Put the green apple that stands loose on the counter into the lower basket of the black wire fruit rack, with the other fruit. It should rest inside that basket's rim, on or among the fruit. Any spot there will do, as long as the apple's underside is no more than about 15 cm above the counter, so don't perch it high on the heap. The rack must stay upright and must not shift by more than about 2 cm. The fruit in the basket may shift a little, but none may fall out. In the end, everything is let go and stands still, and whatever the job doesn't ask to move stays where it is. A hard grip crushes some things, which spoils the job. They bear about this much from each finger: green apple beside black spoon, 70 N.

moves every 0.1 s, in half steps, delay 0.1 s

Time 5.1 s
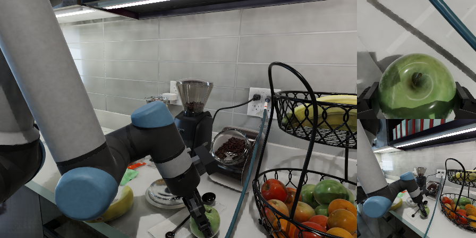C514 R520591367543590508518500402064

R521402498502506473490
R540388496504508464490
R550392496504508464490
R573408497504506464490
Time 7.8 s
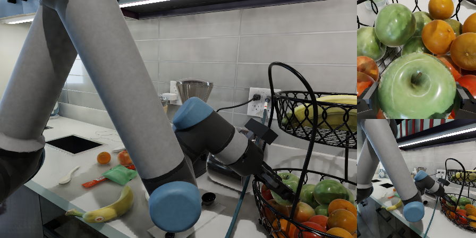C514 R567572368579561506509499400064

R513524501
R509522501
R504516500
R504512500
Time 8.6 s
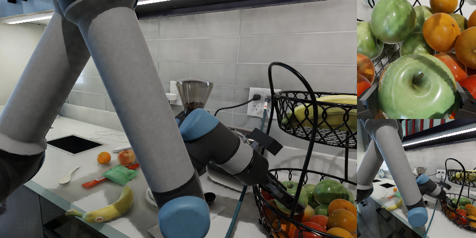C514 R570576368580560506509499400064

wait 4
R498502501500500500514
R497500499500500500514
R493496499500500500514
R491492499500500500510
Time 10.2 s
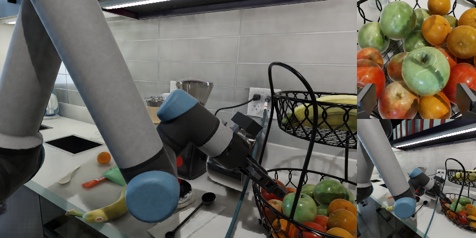C514 R555564367579561506509499400078

R425420493501500497507
R427422492
R445440493
R463456494
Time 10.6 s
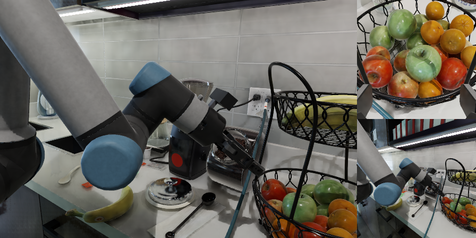C514 R542551366579560506509499400085

R484478498
R493488499
R500496500
R499494498
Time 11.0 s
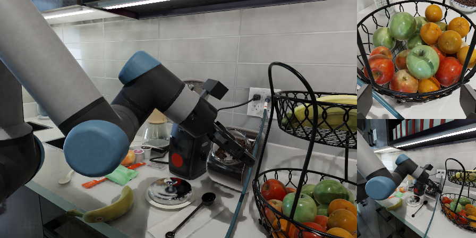C514 R540549366579560506509499400085

R499496498
R499496498
hold
hold
hold
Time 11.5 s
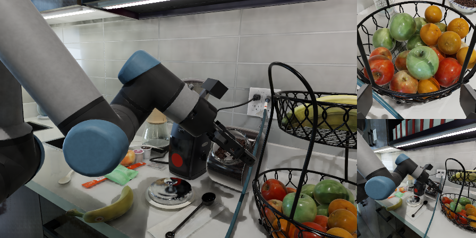C514 R540549366580560506509499400085

hold
hold
hold
hold
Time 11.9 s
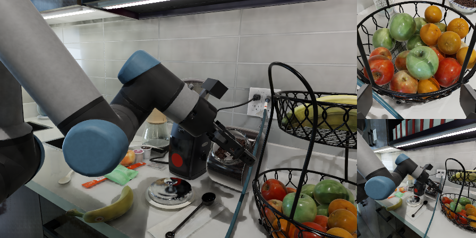C514 R540549366580560506509499400085

hold
hold
hold
hold
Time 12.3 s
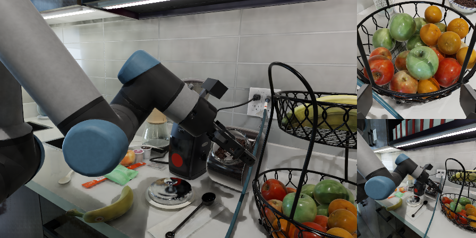C514 R540548366580560506509499400085

hold
hold
hold
hold
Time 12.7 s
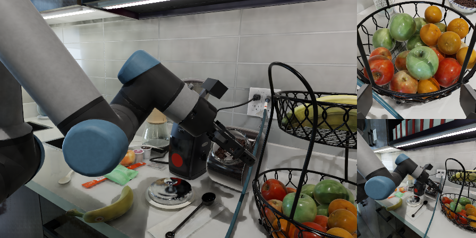C514 R540548366580560506509499400085

done
